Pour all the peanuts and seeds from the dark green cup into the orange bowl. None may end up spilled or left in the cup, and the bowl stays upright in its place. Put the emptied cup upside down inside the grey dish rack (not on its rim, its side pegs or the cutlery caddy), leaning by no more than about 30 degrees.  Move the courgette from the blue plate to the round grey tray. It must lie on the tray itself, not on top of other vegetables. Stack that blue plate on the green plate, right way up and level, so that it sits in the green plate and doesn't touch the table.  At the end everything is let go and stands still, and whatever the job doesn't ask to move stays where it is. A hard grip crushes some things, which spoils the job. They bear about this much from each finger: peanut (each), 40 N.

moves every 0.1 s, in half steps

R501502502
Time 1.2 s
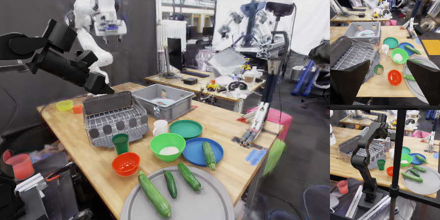C525 R448543388554565554570500429086

R504508507
R511520517502496499500
R516530523504494498500
R519540528505494497500
R519548533505494497500
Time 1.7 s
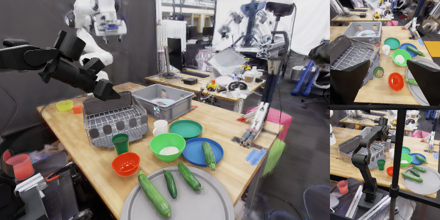C525 R451550393553563557572501431086

R519558537505492497500
R518566536504490495500
R516570535506490495500
R514574531506490495500
R507578528506488495500
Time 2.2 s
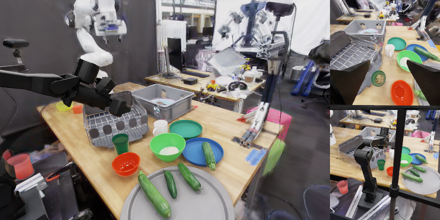C525 R455568401550559564578502437086

R499578521506488495500
R493578513508488494500
R487576509508488494500
R481572503506488495500
R476566497506488495500
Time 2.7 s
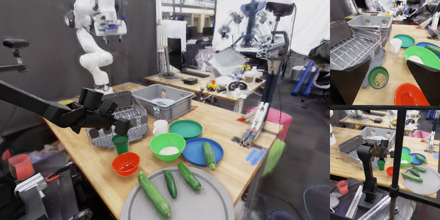C525 R451588403546553572584502446086

R471560492508488494500
R469552489508490494500
R469542487505490493500
R468536485504492494500
R468530485504492495500
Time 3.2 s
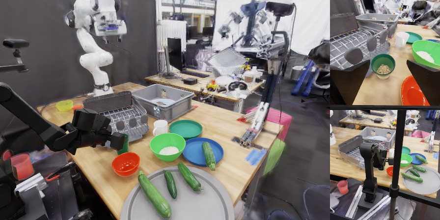C525 R444599399542547578588500453086

R472524485505492497500
R476516488503494496500
R482510491503496496500
R489504497
hold
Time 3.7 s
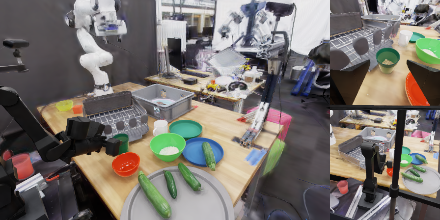C525 R439602397540544580590499456086

hold
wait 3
R504506507
R506514512
R508518516
R510518515
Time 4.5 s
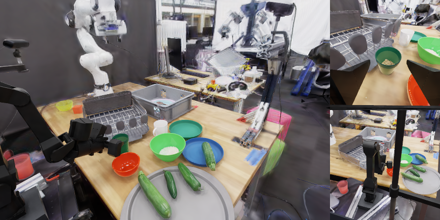C525 R440605399540544580590499456086

R508518516
R508518516
R508516516
R509516518
R510516520
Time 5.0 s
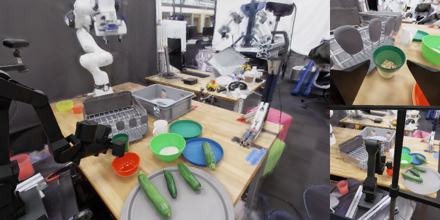C525 R442610403540544580590499456086

R510514520
R507510514
R505508511
R503504505500498500495
R501502502500498500495
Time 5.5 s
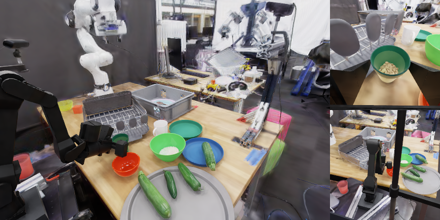C525 R443612406539544581590499457081

R501500502500500500491
R500502500500500500491
R500500500500500500495
R502500499500500500491
R500500500500500500491
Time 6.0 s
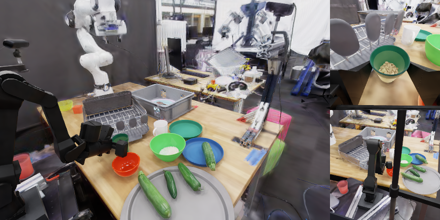C525 R443612406539544581590499457070

R501500502500500500491
R500500500500500500491
R500500500500500500495
R498502501500500500495
R499492498500500500495
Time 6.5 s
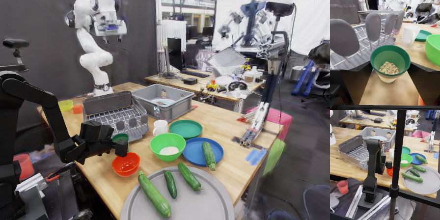C525 R443612406539544581590499457068

R502482495500500500505
R504476494
R503476492
R501476493
R501478493
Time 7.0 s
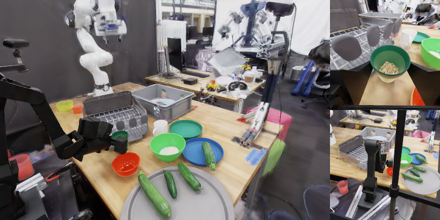C525 R444606404539544581590499457068

R501478493
R502476495
R501476493
R502476495
R501484497
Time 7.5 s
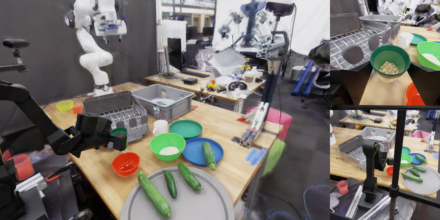C525 R444601403539544581590499457068

R502492499
R501498502
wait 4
R502500495508510512507
R503500489514518522500
R505504484517522529500
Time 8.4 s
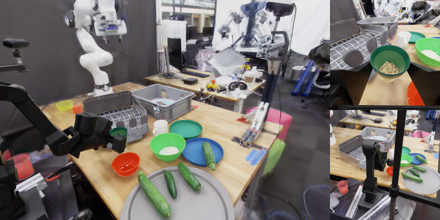C525 R445601401541543580586510450069

R506504486517522529500
R506502486519520528500
R503502487519520528500
R505498484519522528500
R503494485519520528500
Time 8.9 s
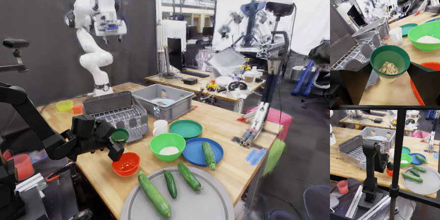C525 R446600398547541578569538439069

R503490485521520528500
R503490485521520528500
R503496485521520528500
R505498484521520528500
R504502487521520528500
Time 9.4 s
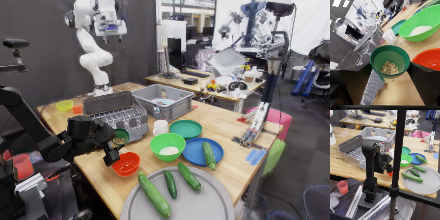C525 R448598394551538577546563438069

R503504487521520528500
R503506485523520527500
R503508485523520527500
R506508486523520527500
R506510486523518527500
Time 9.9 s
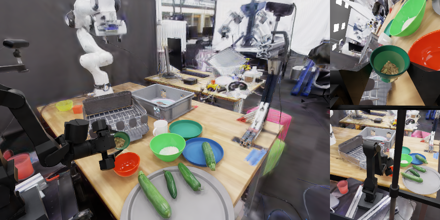C525 R449599391557536574518582446069

R504508487523518527500
R503508485524518526500
R504504487524518526500
R507502487525520523500
R506502490523518524500
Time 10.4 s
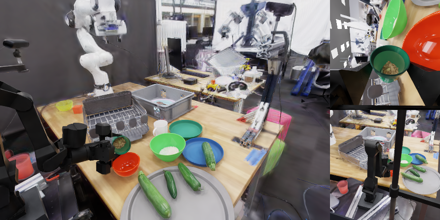C525 R451600388562534571492593463069

R506500490523518524500
R507500492523516522500
R508500494522514520500
R508500494521514519500
R508500494520514517500
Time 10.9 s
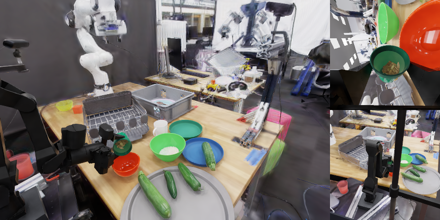C525 R453600386566532568471594484069

R506500495520512517500
R506500495520512517500
R505502493520512517500
R505502493518512518500
R507500492520510517500
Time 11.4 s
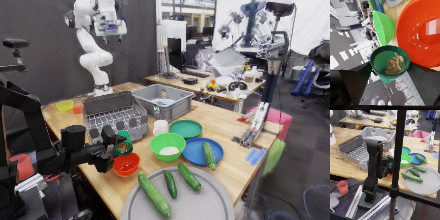C525 R454600384569530566457590503069

R506502490520510517500
R506500490522510516500
R503502492521508519500
R504502491521506519500
R503502492521506519500
